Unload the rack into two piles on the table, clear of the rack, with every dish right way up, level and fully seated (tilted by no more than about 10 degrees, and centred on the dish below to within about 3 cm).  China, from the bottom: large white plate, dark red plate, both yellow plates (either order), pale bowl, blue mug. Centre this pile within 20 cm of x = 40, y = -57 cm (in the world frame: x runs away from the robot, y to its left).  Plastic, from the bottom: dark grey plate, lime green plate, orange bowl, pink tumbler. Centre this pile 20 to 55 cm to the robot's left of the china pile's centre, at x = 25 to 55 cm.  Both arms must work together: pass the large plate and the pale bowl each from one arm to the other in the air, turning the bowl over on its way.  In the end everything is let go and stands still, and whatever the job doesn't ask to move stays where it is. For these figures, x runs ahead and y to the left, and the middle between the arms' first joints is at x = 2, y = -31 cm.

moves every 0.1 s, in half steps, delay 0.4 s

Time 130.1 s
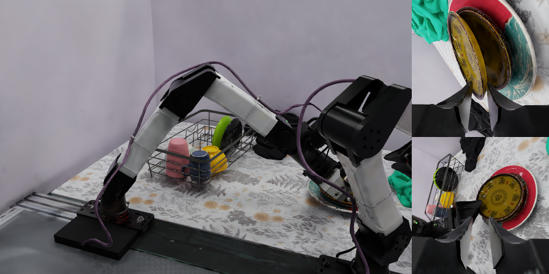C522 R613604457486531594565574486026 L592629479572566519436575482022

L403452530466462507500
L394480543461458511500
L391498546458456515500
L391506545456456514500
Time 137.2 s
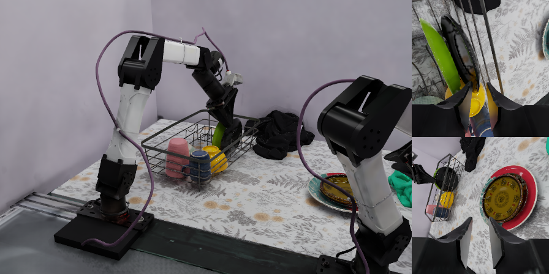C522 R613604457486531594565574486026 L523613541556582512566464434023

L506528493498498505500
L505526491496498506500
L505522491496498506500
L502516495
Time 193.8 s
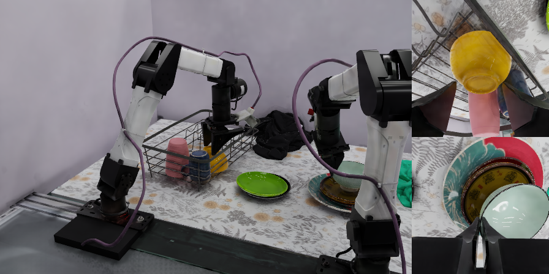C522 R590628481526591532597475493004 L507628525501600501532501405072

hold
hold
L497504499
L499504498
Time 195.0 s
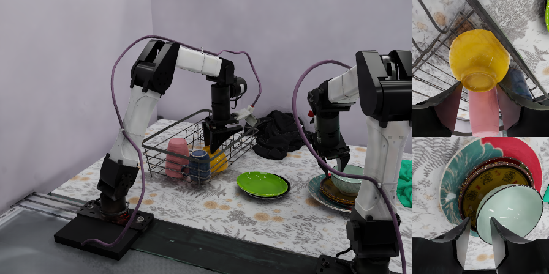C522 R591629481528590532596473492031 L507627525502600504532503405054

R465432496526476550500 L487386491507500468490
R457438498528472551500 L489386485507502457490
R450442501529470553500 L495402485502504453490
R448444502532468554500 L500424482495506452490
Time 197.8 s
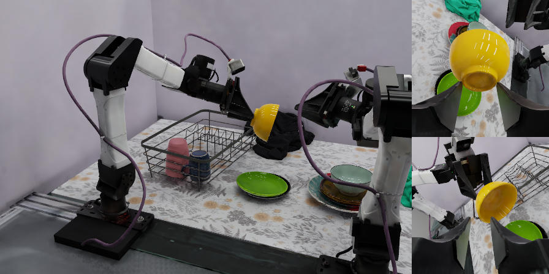C522 R563582488428494569548567556032 L538594506596522482495449414054

R490502498 L514472493506510475490
R496506500 L507472497509508481490
R499504498 L503474496510506484490
R498506496 L503482496508506489490
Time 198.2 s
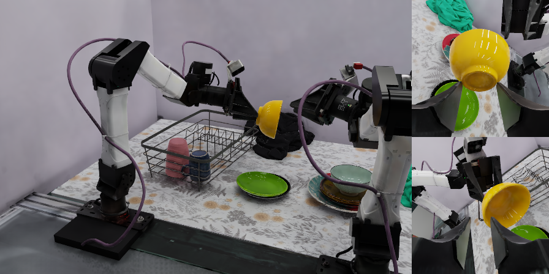C522 R559579487425490566545566561032 L541593505597510479487448416054

R498504496 L501490497507506492490
R498504496 L502494499506504495490
R498506496
R498506496 L504498503
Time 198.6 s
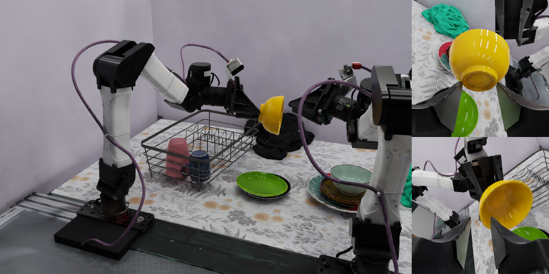C522 R558579487425490566544566561032 L543591505597503478482449416054

R498504496 L502498504
R498502496
R498502496
hold
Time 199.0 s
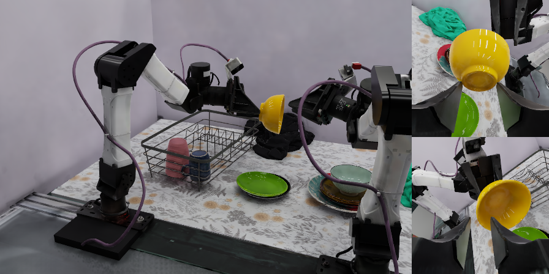C522 R558579488425489566544565561032 L543590504597501475479452415054

hold
hold
hold
hold
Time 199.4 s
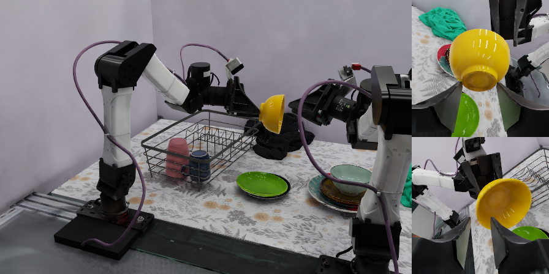C522 R558580487425490565544565561032 L543590504597501475479452415054

hold
R483500506499502503500
R470500512
R463500515500504504500
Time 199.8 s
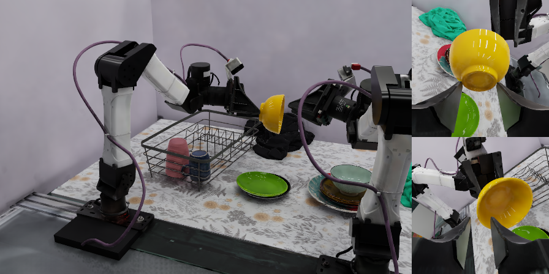C522 R558580487424490564544565562032 L543590504597501475479452415054

R475500516500506504500
R485500520500510504500
R490500520502510504500
R487500519501510502500
R486498518503508501500
R486496518504508500500
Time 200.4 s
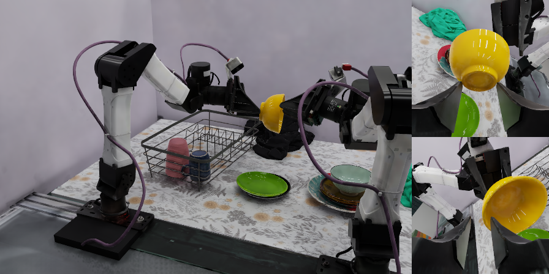C522 R552580487423489562541567563032 L543590504597501475479452415054

R488496517503508501500
R489498518503508501500
R494496516504508500500
R500494513504508500500
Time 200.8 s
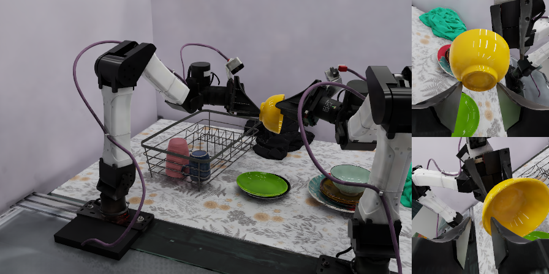C522 R549580488423488563540568562032 L543590504597501475479452415054

R503492512506508499500
R502492510506508499500
R502492510506506499500
R502492508505506497500
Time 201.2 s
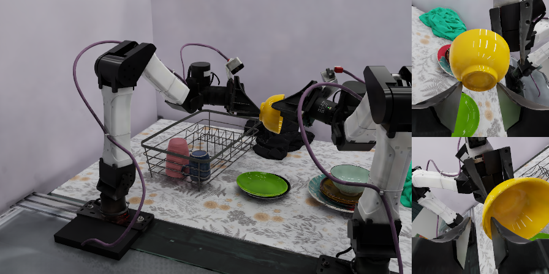C522 R547581489424488564540569561032 L543590504597501475479452415054

R501492506505504497500
R500492504
R501494502
R501494502
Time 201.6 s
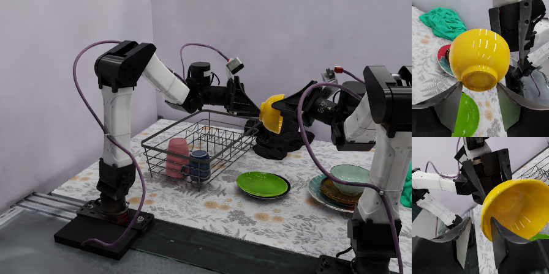C522 R547581490425488565541568560032 L543590504597501475479452415054

R500494500
R500494500
R500494500
R500494500
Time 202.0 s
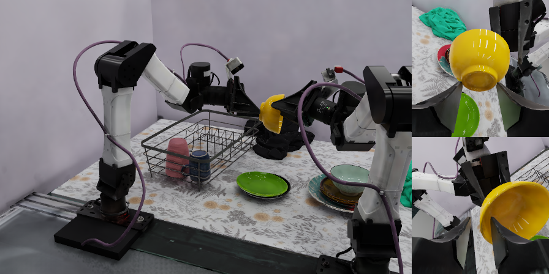C522 R548581490426487566543567561032 L543590504597501475479452415054

R500494500
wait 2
R499498498500500500469
R499498498500500500469
R499498498500500500480
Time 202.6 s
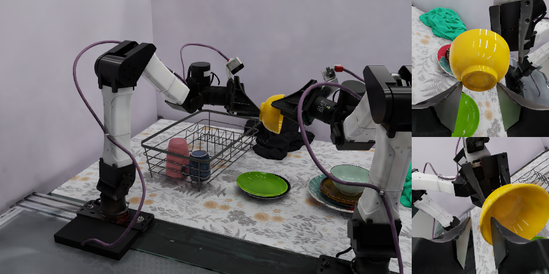C522 R548580491426487566543567561032 L543590504597501475479452415054

hold
hold
hold
hold
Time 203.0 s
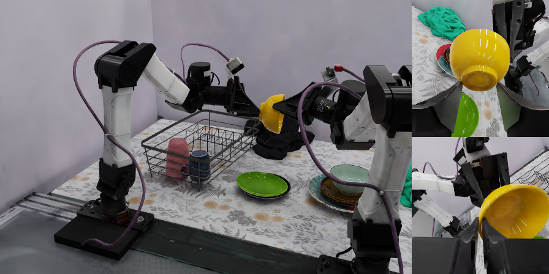C522 R548580491426487566543566561006 L543590504597501474478452415054

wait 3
L501500502500498500524
R500498500 L501500502500498500524
L475502507502498504523
L448506511501498511500
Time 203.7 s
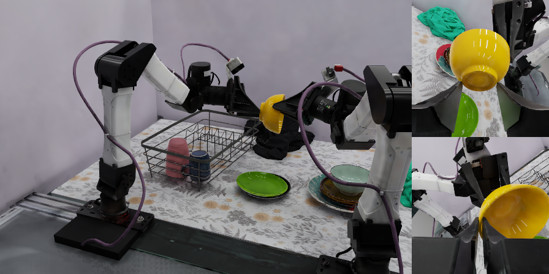C522 R548580491426487566543567561006 L543590504597501474478452415054

R500496500 L427510510502496523500
R502496499 L411514508503494534500
R517502494501500493496 L411524498501494546500
R532508487499500487496 L413534492499496554500
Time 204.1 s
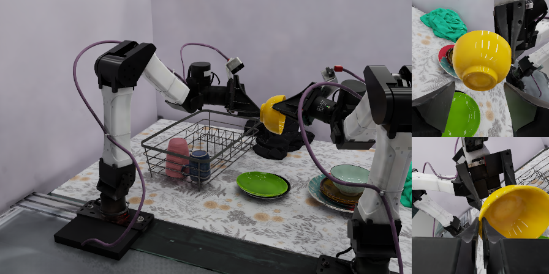C522 R547581491426488566543567560005 L542590505597502476480453414076

R533518485494500474496 L409550490495494560500
R525532484490498460496 L402562488491490566500
R505546487485496450496 L396564485490488569500
R495558489480494443496 L393556479492488568500
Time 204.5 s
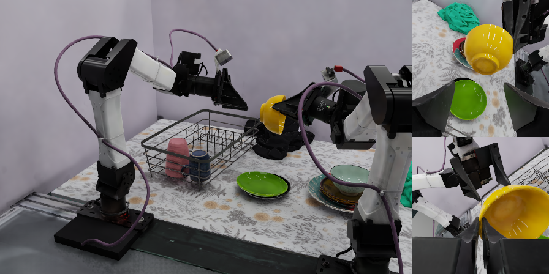C522 R548580490426489566543567560005 L532587510598514484491460409076

R487576491477494440496 L393550475493488565500
R482590491471496438496 L393544475494486562500
R480598490471498438496 L395540478496486562500
R482596489473500438497 L398536481497484559500
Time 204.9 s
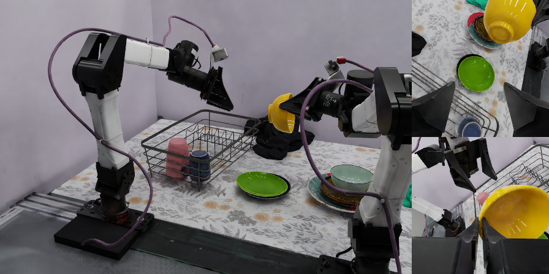C522 R552580489426500568554560559005 L521590513592539493508464407076

R482592491475500437497 L402534484498484558500
R483590492475500437497 L404536483498484558500
R483592497474500435497 L407534486500482557500
R483596497474500435496 L410534487500482557500
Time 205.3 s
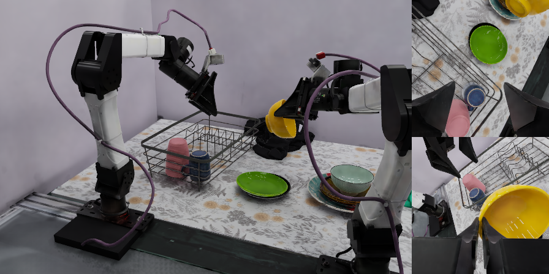C522 R548587488429526566568549554005 L508594514577564501524473407076

R483594497474502435497 L418534485501482555500
R486590498477502436497 L423534487501482555500
R488584499479502437497 L436536486501484548500
R489582501479502437497 L444540484501484544500
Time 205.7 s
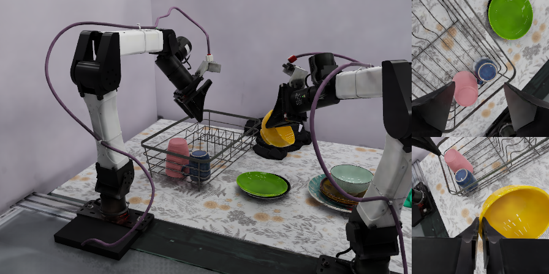C522 R543595487439550562579533551005 L495599515556582510537486408076

R492580502479502437497 L456548481496486533500
R494580501479502437497 L465558477491486524500
R505562497484502452497 L476546478491488513500
R511558495485502454497 L489530481492490506500
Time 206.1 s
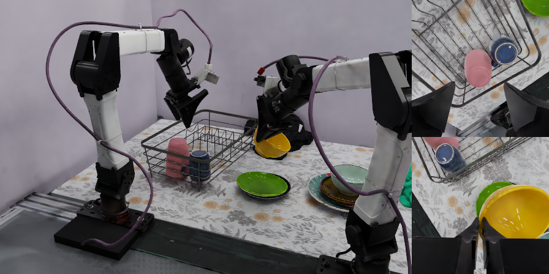C522 R537606486456571555586514549005 L486602516534592519544502410076

R513552494484502457497 L497514484494492501500
R506550499485500458497 L500512480493494499500
R505552496485498463497 L499512478491494500500
R510552489486500469497 L501512478491496500500
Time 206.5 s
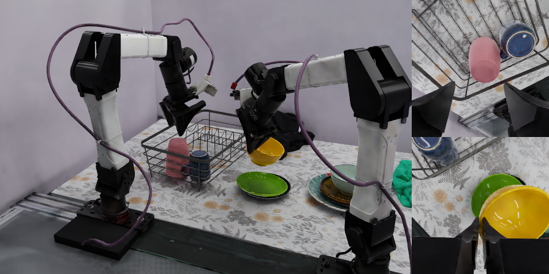C522 R533614486475583549587497549005 L481607516521596520547508412076

R515544491487500473497 L500512480491496500500
R514538493489500476497 L499510483493498499500
R511536495490500478497 L499506487495498498500
R508538494490500478497 L500502491
